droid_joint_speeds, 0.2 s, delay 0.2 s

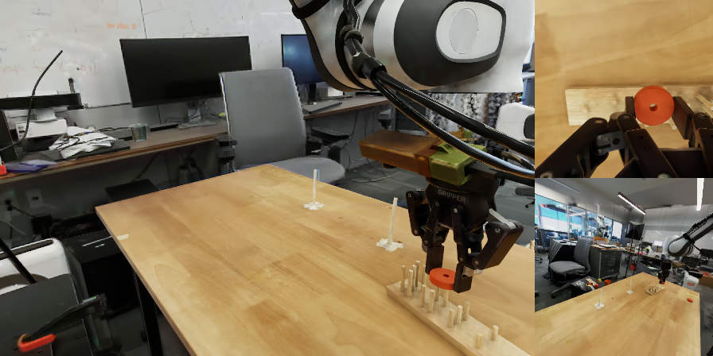R joints -16 31 2 -111 -3 138 -1, 588 -151 99, -7 -1 -100, 19 98 -2, 36. Camera 210 -357 357, 50 81 -31, 84 -54 -7

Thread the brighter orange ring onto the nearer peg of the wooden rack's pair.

[-0.05, 0.09, -0.01, 0.13, 0.00, -0.09, -0.03, 1.00]
